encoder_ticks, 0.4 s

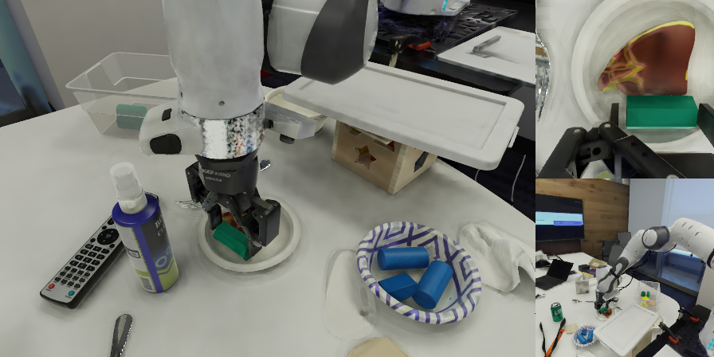R joints 3 67 11 -82 -20 147 14, 664 149 25, 0 0 -100, -15 99 0, 73. Camera 844 420 405, -51 -57 -65, -74 67 0
2079,2814,2170,1112,1821,3724,2208,73

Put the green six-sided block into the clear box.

2079,2814,2170,1113,1821,3724,2208,19
